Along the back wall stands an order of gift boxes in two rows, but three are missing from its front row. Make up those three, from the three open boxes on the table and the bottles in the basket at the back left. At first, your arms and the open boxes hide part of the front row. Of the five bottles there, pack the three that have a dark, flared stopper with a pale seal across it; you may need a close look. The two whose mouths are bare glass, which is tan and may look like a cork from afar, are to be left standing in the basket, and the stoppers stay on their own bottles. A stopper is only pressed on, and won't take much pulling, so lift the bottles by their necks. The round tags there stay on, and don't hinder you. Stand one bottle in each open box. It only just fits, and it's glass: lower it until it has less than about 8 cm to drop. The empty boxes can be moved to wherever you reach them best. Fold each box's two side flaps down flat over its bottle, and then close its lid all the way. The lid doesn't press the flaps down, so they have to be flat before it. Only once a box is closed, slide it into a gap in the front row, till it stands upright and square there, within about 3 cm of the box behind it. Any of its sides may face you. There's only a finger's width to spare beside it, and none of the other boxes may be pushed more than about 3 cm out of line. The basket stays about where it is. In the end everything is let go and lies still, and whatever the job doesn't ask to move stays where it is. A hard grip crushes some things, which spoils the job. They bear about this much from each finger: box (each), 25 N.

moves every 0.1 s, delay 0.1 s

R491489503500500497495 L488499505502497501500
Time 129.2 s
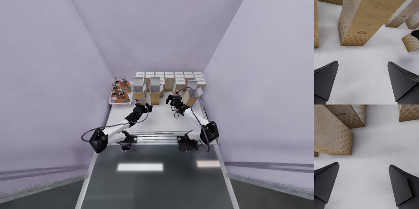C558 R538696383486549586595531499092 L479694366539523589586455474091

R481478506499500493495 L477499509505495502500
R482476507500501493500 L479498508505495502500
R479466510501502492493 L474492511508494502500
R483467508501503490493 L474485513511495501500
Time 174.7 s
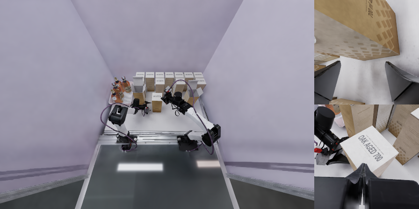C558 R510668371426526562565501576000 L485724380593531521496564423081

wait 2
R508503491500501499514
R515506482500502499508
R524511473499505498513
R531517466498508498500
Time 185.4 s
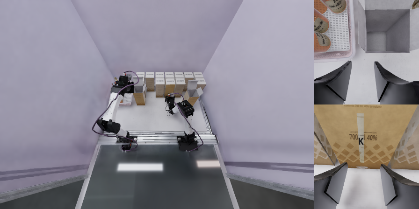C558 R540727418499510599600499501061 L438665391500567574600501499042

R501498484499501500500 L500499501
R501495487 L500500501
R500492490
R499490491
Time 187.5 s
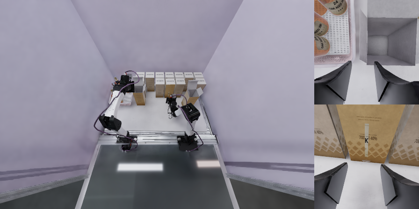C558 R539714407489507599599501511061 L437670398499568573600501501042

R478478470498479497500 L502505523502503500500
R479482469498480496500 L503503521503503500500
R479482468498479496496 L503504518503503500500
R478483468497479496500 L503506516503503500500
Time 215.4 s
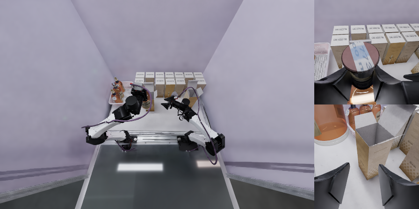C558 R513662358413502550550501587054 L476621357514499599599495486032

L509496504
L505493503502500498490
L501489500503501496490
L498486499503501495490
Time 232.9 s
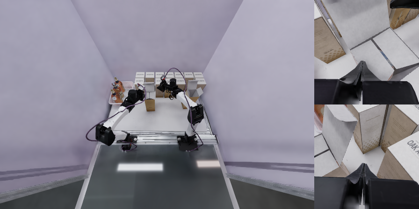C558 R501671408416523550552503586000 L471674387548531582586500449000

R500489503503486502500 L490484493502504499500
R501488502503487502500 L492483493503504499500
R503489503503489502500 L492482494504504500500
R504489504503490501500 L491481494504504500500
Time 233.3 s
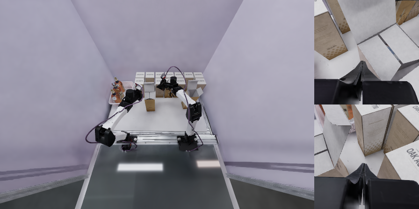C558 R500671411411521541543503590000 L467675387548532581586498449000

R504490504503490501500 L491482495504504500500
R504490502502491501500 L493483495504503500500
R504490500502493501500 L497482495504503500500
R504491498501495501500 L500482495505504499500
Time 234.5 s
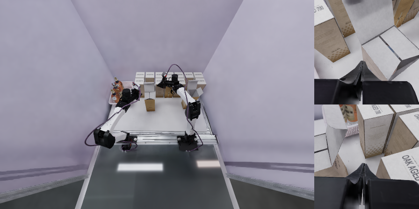C558 R501669413407518532533502594000 L464669385551529581584500446000

L500502500
hold
hold
hold
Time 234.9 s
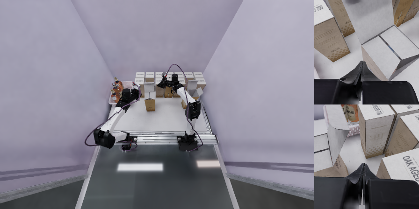C558 R501668412407518532532502595000 L464670385551529581584500446000

R489499500 L498510493500498499514
R479498499 L496520486500496499507
R469498498 L494532478500494500508
R462500497 L493539474500493500500
R461498492 L495540476500491499508
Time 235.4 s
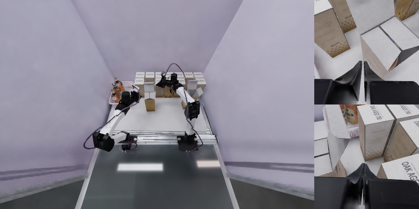C558 R497666413407517531532500595000 L462675380550530581585501448006

R466493490498503499500 L496540477501490498507
R480485481497504499500 L499539480502488497513
R491478473498504499500 L500539483502486497509
R498481475498504499500 L499528490502487497506
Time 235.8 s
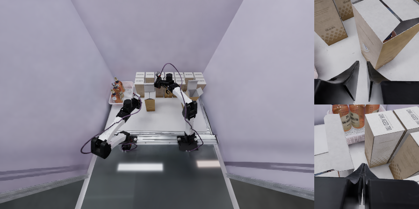C558 R487665409406518530531500595000 L462687371545531584588502452018

R502477465499503500500 L502528493503484497509
R503476458500503501500 L503530494504482496508
R503486452 L510537492505480496515
R502492452 L512540493505478496509
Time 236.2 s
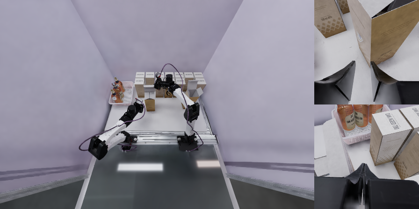C558 R488662401407521531532502595000 L466696366538529588591503459030

R501500456502502502500 L512537500507474495514
R500506462503503503500 L511534503509473494508
R499513468503504503500 L510533503510472493513
R498517473503506502500 L508529502512473492507
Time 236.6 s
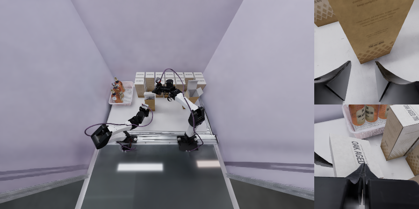C558 R488667386407523529531504595000 L475713363523529593596509473046

R494512481503512500500 L509522502514474490511
R492506486503519498500 L509523501514475490506
R492503492504519499500 L508519500514477489509
R497508495503517499500 L510513501514479488505
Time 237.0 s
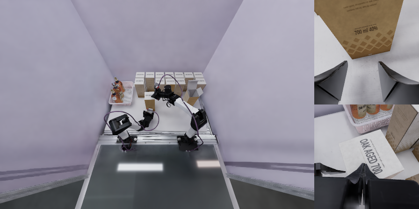C558 R486673380410526535537503593000 L480725363509522597598513488057

R503514501502513500500 L505500501512484488500
R505520503500510500500 L498493501509488489500
R505520502499508500500 L492490499506491491500
R505520501497506499500 L492494498503493494500
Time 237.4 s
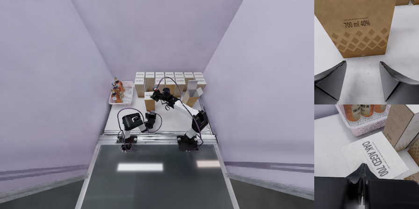C558 R484673379413523543544499590000 L484727364500513599600507499061

R505520500496506497500 L493498497502494497500
R505520499496505497500 L494500497501495497500
R510511496496508497500 L495500497501497498500
R514505494496510496500 L497501498
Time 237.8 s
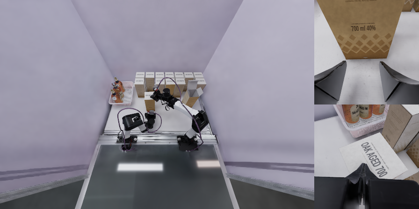C558 R484673379413521545545499589000 L482725364496510599600503504061

R517499492495510496500 L498502498
R515498492495508497500 L498503498
R513494492496507498500 L499504498
R510491492498506499500 L498504499
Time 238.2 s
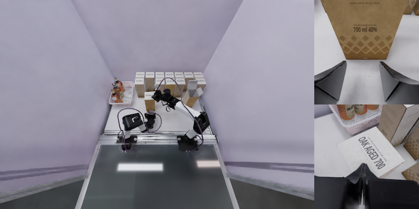C558 R487673379417525550551500586000 L482725364495510599600501505061

R509488492499505500500 L498504499
R508486492500504501500 L498504499
R507483492500504502500 L499503499
R506481493501504502500 L500503500
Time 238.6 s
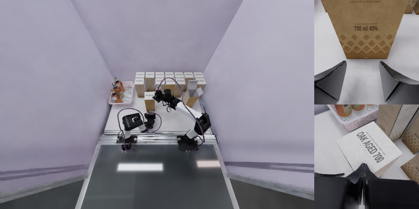C558 R490673377420529552555501584000 L482725363495510599600502505061

R505479493502504503500 L500502500
R503479494502503503500
R502479495503502503500
R501481496503501504500
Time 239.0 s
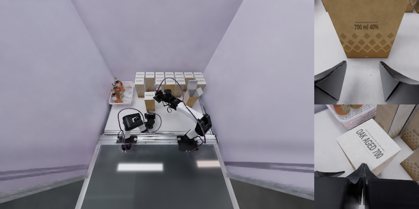C558 R491673376421530554557501582000 L482726363495510599600502505061

R500480496503501504500
R499479496504501504500
R499479496504501504500
R499480497504501504500
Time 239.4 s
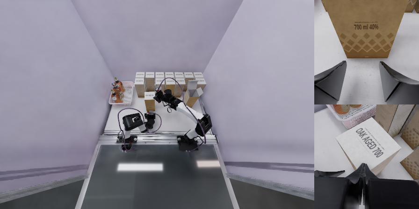C558 R492672376422530555557501582000 L482726363495510599600502505061

R499484499503501503500
R499490501502501502500
R499495502
R499500502
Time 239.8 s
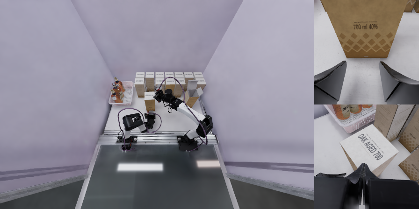C558 R492668375422527556558500581000 L482726363495510599600502504061

hold
hold
hold
hold
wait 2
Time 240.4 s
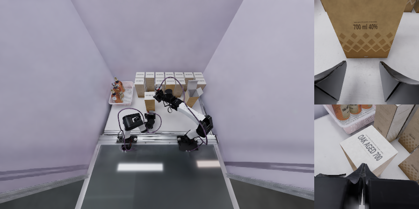C558 R492668375422526556558500581000 L482726363495510599600502504061

hold
R499502500
R499503500
R499503500
R512502500499502500514 L502502511
R524502500499505499506 L504503522499501501500
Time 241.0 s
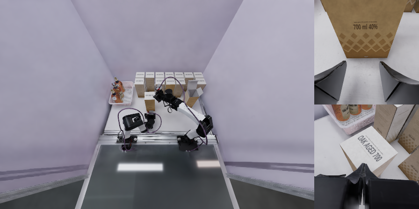C558 R491667375421526556558500581000 L482726363496510599600502504061

R538502500499508499507 L509497531501502499500
R549502499498511499500 L512488537503503496500
R556502500498513498505 L512487538503505496500
R556505499496514497505 L509489539503506496500
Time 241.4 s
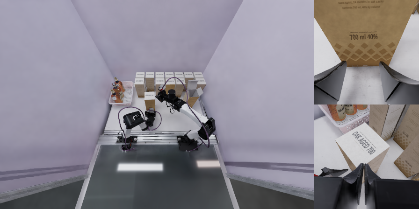C558 R499665375424524561563499578005 L482726370496511599600503504061

R555512498494514496507 L505492542502505498500
R555517497492514495505 L503493548503504497500
R555520497491515494508 L501491551503503497500
R555519496490515494505 L500492551503502498500
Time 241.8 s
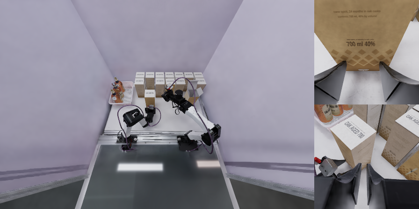C558 R514662376433523570572499569012 L483726381499511599600502500061

R555519495490515493508 L500492550503502498500
R555520494489515493505 L501491551503502499500
R555521494488515493508 L500491551
R555521493487515493505 L500492552
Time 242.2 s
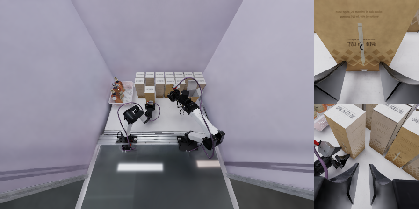C558 R529661376444527578581499559021 L482726394500511599600501500061

R555519493487515493509 L499493551
R554515493487514494506 L499493551
R553509493488514494509 L499492551
R552506492488513494506 L498491552502500499500
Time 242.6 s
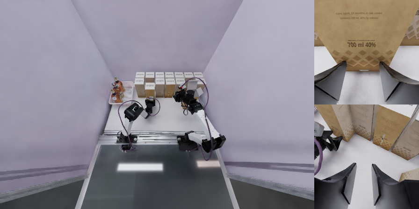C558 R544664376458536583589501545030 L482726406501511599600501499061

R551507491488511494509 L496489549504499498500
R550509491487510495505 L495486547505498497500
R549512492487508495508 L495487533505498497500
R545513493486507496505 L495488523504499498500
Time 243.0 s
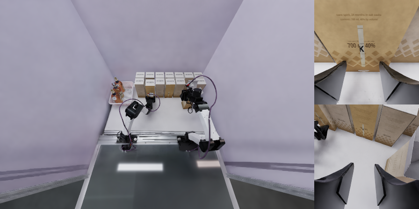C558 R561661376473543586595500530039 L482725418500510599600500500061

R543515494486505497508 L495489514504499498500
R542515495486504498505 L496490512503499498500
R541514495487503498507 L496494503502499499500
R540513495487502499500 L495498494500500500500
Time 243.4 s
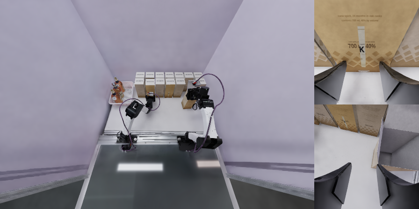C558 R576662377484550585598499519048 L482725420500510600600500500061

R539513496488501500506 L495502486499500501500
R539512496488501500500 L495506478498500502500
R538513497489501501506 L497499483
R535512497490500501500 L502487491503500499500
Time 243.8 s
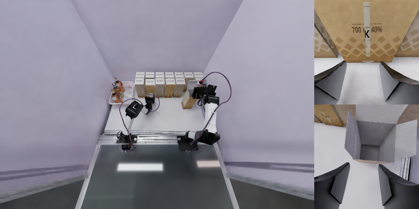C558 R591662378491556582599498512054 L479731416499515599600504500061

R523511495491498502500 L503477498505500497500
R519510495492498502500 L504476499506500497500
R515509495493497503500 L504476499506500497500
R516509495494498503500 L504478499505500497500
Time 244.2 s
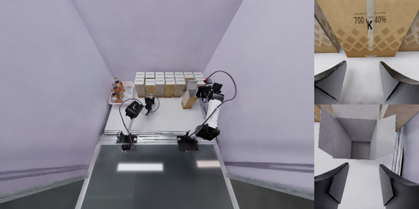C558 R602663380494560580600498509057 L479732415499516599600505500061

R515509495494498503500 L504480499505500497500
R511510495494498503506 L503485499504500498500
R507509495494497503506 L501494499
R505508494495498503500 L498502499
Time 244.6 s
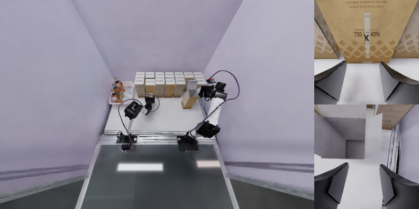C558 R608663381496562579600497507062 L480725415500511599600501499061

R505508494495498504500 L498505499
R505508494495498504500 L498505500
R505508494495498504500 L499504500
R504509494495498504500 L499504500
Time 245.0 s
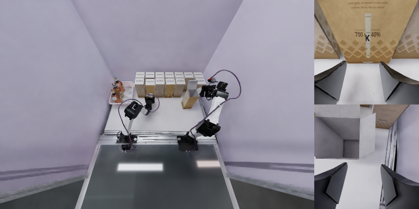C558 R611663381497562578600497507062 L480725415500511599600502500061

R500509493495498504500 L499504500
R498508493495498504500 L499504500
R496508493496497504500 L500503500
R496508493496497504500 L500503500
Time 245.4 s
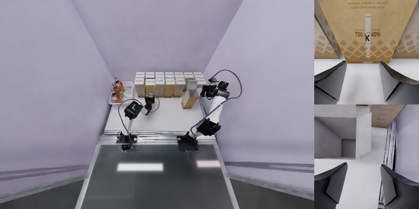C558 R612663381497563578600497506062 L480725415500511599600502500061

R496509493496498504500 L499503500
R496509493496498504500 L500503500
R496508494496498504500 L500503500
R497507495497498503500 L500503500
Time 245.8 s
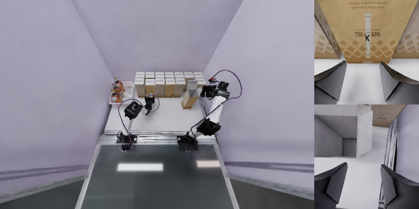C558 R612664380495564577600498507062 L480725415500511599600502500061

R498504497498499502500 L500503500
L500503500
L500503500
L500503500
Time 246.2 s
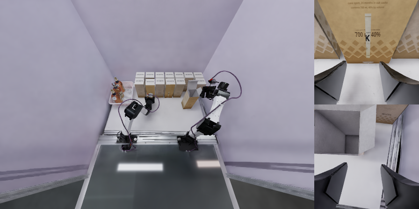C558 R611665379493566575600501509062 L480725415500511599600502500061

L500503500
L500503500
L500503500
L500502500
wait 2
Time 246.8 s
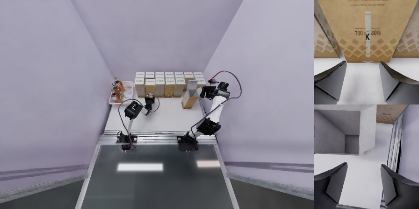C558 R611665379493566575600501509062 L480726415500512599600502500061

hold
R499503510 L489495497501498500500
R499507520 L478490494502496500500
R498511530 L465484490503493500500
R499515537 L458471491506491499500
R500511530 L466461497508492497500
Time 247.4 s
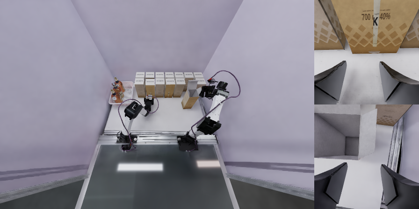C558 R611668383491566574600502510062 L475731411498516599600506501061

R501507528502503498500 L466453500510491496500
R501503528503503498500 L465455499510491496500
R501500524503503498500 L470465497507492497500
R499499520502503498492 L464466498507490498500
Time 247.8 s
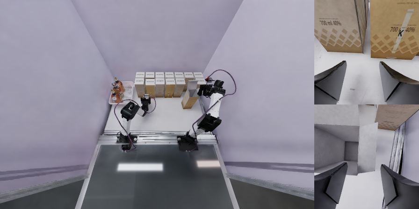C558 R610671390491566574599502510062 L465724410490512599599505509061

R498497513501503498492 L462464499507489498500
R498495509501503498493 L469469498506491498500
R496492508501502499489 L464466499506488498500
R496494507500502499490 L461467499505487499500
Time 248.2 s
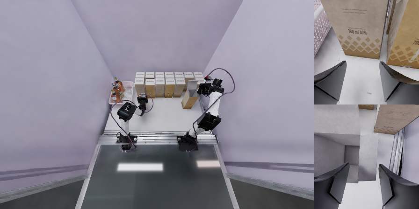C558 R609670393492566575600501509053 L456718410482509598598504518061

R496498505499502499493 L468473498503489499500
R494502503498502500492 L462473499502486499500
R494506501498502500492 L460474499501485500500
R496506501498502500494 L467478499501488500500
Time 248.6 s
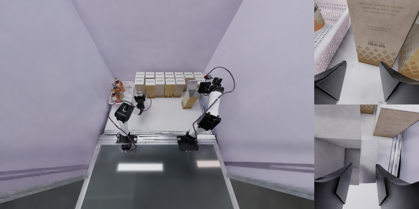C558 R608668395493564576600500509041 L447712411471507596596503528061

R496513501498502500500 L463474502502485499500
R497520502 L461468505503484499500
R498520502 L469470505503486498500
R498520502 L464466506504484498500
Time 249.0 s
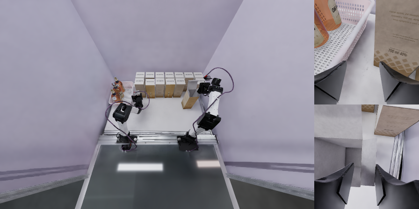C558 R608671395492566575600502509038 L437710411459508591591505541061

R499515504 L462466506503482498500
R499512503502502498500 L470471505503486498500
R498512503502502498500 L464469506504483498500
R499511504503502498500 L462470506503482498500
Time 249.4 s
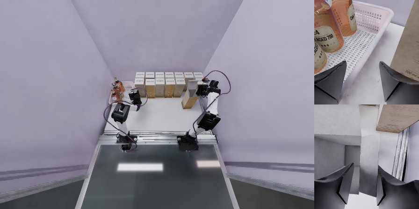C558 R608679395491568573600503509038 L427705414446508584584507554061

R497513503503501498495 L456467509504478498500
R495513502503502498495 L451467510504476498500
R496505502503502498469 L450475509502475498500
R496497502504502498472 L451485508500475498500
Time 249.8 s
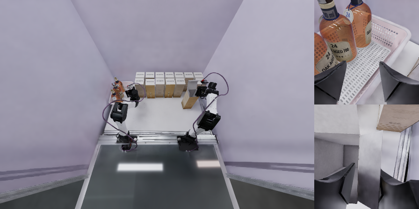C558 R607684395491568572600503509029 L416696418432505573573503568061

R498491502504502497481 L452490509499475499500
R499491501504502497500 L453491508500475500500
R498491501503501498500 L453489507500474501500
R498490501503501498500 L454489506501475501500
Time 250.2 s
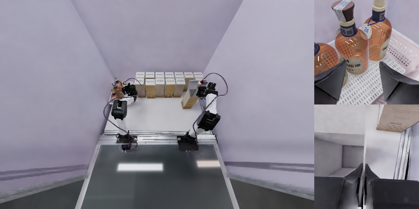C558 R607685396492568573600503508003 L402692423417504555555503583061

R497490501504501498500 L466491502500481501500
R497489501504501498500 L470491500500483501500
R497489501503501498500 L474492499499485502500
R497489501503501498500 L478491501499488502500
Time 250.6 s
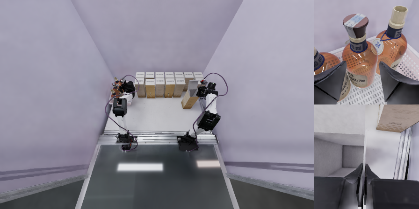C558 R607685396492568573600503508003 L392690425408502539539501592061

R497488501504501498500 L483494499498491501500
R497487501504501498500 L489495497499494501500
R498482501503501498500 L494493498500497500500
R499480501503501499500 L495494499
